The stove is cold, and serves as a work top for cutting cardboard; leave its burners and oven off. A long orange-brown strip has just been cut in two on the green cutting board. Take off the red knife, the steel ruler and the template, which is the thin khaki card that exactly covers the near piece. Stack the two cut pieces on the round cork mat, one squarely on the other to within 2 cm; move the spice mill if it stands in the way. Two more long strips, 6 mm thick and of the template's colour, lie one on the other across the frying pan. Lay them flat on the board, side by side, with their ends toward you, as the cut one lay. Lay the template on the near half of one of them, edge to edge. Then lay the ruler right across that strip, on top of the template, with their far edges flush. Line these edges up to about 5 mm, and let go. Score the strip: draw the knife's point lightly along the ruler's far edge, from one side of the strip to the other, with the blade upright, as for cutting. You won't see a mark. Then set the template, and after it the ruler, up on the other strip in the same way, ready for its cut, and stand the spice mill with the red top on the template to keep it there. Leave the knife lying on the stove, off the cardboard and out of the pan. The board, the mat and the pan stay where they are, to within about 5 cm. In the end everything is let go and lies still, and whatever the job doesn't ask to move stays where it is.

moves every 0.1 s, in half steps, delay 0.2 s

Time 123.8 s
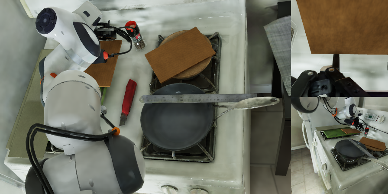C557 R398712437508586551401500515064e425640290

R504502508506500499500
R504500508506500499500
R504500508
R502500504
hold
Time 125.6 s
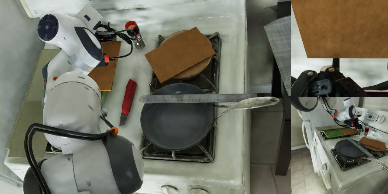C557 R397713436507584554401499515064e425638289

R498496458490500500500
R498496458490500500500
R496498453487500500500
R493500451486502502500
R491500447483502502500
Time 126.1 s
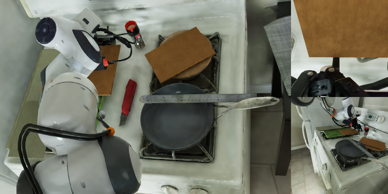C557 R397713431508585552401500514064e425634287

R489500440482502504500
R486502433481502505500
R484504424481502505500
R484506421482502504500
R486506418482502504500
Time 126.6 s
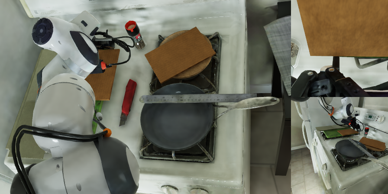C557 R396713426508587548401500515064e426629284

R484506416482502504500
R486506415482502504500
R486506415482502504500
R486506415481502505500
R484506416481502505500
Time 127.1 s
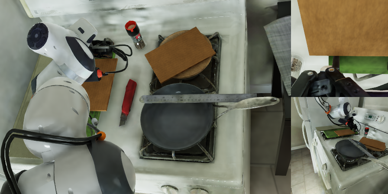C557 R394713416507589544401500516065e426623280

R483508415480502502500
R483508415480502502500
R483508415482502504500
R483508415482502504500
R484508414482502504500
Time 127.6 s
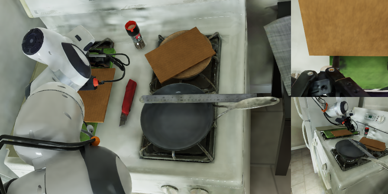C557 R392713407507592539401500517065e426618275

R484508414482502504500
R483508415482502504500
R484508421482502504500
R486508430485502503500
R487508439485502503500
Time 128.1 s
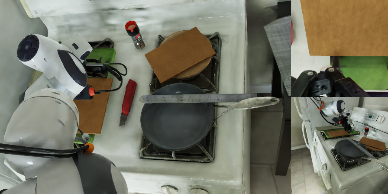C557 R391713397506594534402500518065e427613270

R488506444486502502500
R487506446488502503500
R487506452488500503500
R488506454489500501500
R488504454490500503500
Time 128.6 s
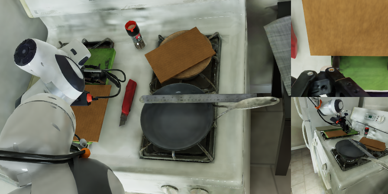C557 R390713392506595532402500518065e427611267

R488504457490500503500
R487504459490500503500
R487502462490500503500
R488502467490500503500
R488502470492500501500
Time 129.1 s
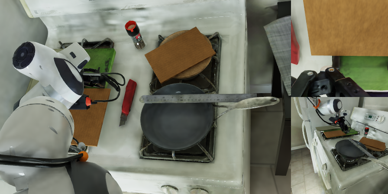C557 R390714389506595531402500518065e427610266

R488502473493500502500
R489502476493500502500
R489502476493500502500
R487502477493500502500
R489502479493500502500
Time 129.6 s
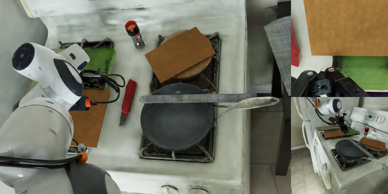C557 R389714388506595531402500519065e427609265

R495502483494500501500
R499502492
R502502497
hold
hold
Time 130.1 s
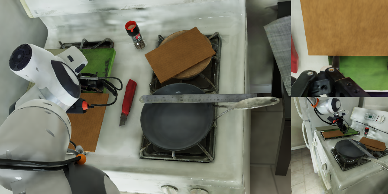C557 R388714385505596528402500519065e427609264

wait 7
R502498504
R502492507
R503476510
R502458514
R499436512501498498500
